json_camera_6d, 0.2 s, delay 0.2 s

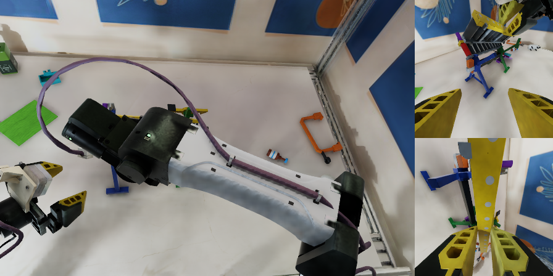R -125 -3 555, -14 -19 97, 14 -98 -17, 19. L -276 90 546, 58 -41 71, 75 60 -27, 74. Camera 699, 12 -53 -84
{"right": {"position": [-0.125, -0.003, 0.555], "rotation": [-0.979, -0.116, -0.168, 0.144, -0.975, -0.169], "gripper": 0.019}, "left": {"position": [-0.276, 0.090, 0.546], "rotation": [0.312, -0.689, -0.654, 0.754, 0.599, -0.271], "gripper": 0.074}}

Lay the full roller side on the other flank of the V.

{"right": {"position": [-0.116, 0.001, 0.570], "rotation": [-0.994, -0.076, -0.081, 0.091, -0.976, -0.197], "gripper": 0.000}, "left": {"position": [-0.276, 0.090, 0.546], "rotation": [0.312, -0.688, -0.655, 0.753, 0.599, -0.271], "gripper": 0.074}}
